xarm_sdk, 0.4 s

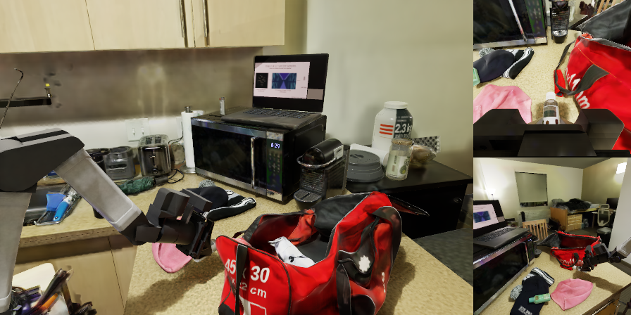R 463 37 59, 83 13 -55, 11 -99 -7, 32. Camera 115 -529 561, 61 72 -34, 75 -65 -4
arm.set_servo_cartesian([463.3, 36.5, 58.9, -173.2, -56.7, 0.6])
arm.set_gripper_position(369)

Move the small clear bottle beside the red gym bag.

arm.set_servo_cartesian([418.9, 17.8, 80.5, -177.2, -60.3, 20.7])
arm.set_gripper_position(0)
